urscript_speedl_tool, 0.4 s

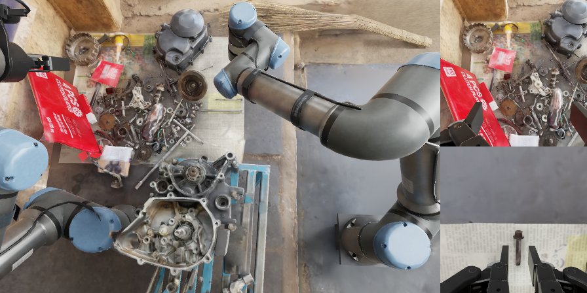R 39 948 530, 0 100 0, -4 0 -100, 22. L -408 562 343, 1 88 48, 100 1 -4, 87. Camera 989, -3 97 25, 100 3 0

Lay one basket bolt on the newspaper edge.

speedl(in_tool([0.477, -0.043, -0.119, 0.00, 0.00, 0.59]), a=5) # right
rq_move(192) # right
speedl(in_tool([0.000, 0.000, 0.000, 0.00, 0.00, 0.00]), a=5) # left
rq_move(1) # left
